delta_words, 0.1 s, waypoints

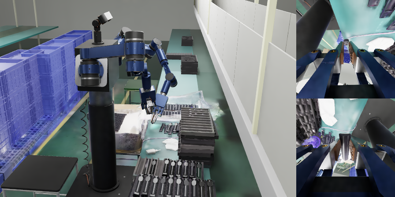R 6 701 1704, 6 89 44, -97 16 -19, 20. L 33 836 1873, -35 72 -60, 93 20 -31, 11. Camera 928, 0 34 94, 100 0 0

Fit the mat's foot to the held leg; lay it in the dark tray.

R right 0 cw 1 close 20 L up 50 tipaway 8 ccw 1 tipleft 6 close 6
